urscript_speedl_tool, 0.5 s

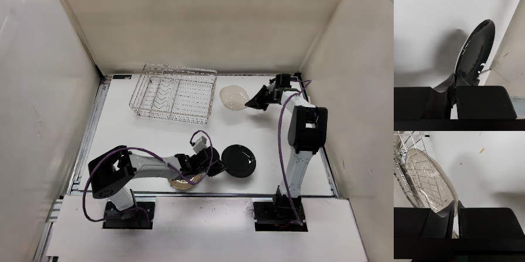R 249 857 667, -55 67 51, 63 73 -28, 4. L 108 862 338, 57 67 47, 64 -72 26, 5. Camera 943, -1 86 51, 100 1 0

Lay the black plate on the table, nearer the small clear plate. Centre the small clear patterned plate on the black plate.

speedl(in_tool([0.000, 0.000, 0.000, 0.00, 0.00, 0.00]), a=5) # right
rq_move(255) # right
speedl(in_tool([-0.063, -0.002, 0.076, -0.01, -0.07, 0.06]), a=5) # left
rq_move(255) # left
